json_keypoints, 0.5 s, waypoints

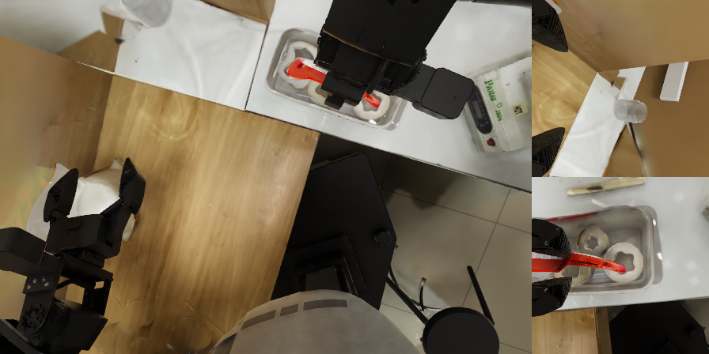R 348 -190 106, 0 0 -100, -72 69 0, 25. L 367 221 197, 79 -13 -60, -17 -99 -1, 92. Camera 281 -103 700, -6 15 -99, -35 -93 -12
{"right": {"points": [347.2, -189.8, 226.3, 363.9, -205.2, 106.4, 331.5, -174.3, 106.2]}, "left": {"points": [272.6, 236.8, 269.8, 357.6, 165.8, 197.1, 376.5, 276.6, 197.7]}}

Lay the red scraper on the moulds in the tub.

{"right": {"points": [345.8, -191.0, 207.7, 353.0, -197.8, 87.7, 338.6, -184.0, 87.7]}}
